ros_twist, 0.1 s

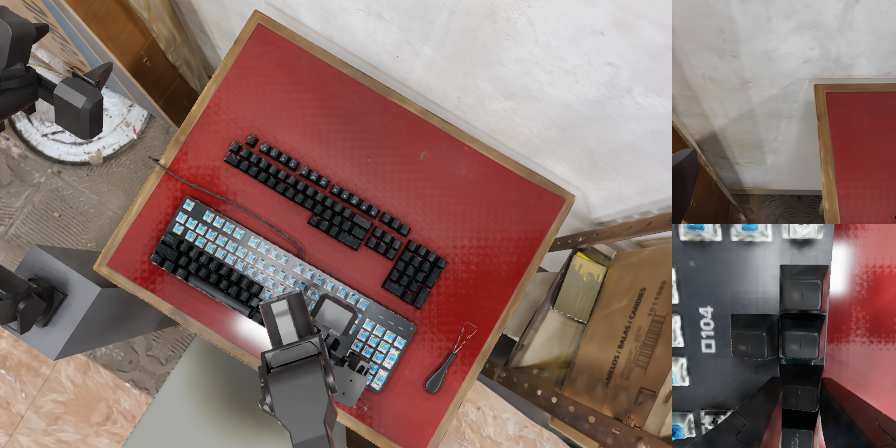R 177 -107 40, 4 2 -100, -100 -3 -4, 12. L 352 320 290, 78 3 -63, 2 -100 -2, 86. Camera 292 -84 890, 8 6 -99, 53 -85 0

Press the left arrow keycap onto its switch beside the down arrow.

right_twist: {linear: {x: 0.002, y: -0.001, z: -0.021}, angular: {x: 0.00, y: 0.00, z: 0.00}}
right_gripper: {position: 0.006}
left_twist: {linear: {x: 0.000, y: 0.000, z: 0.000}, angular: {x: 0.00, y: 0.00, z: 0.00}}
left_gripper: {position: 0.086}
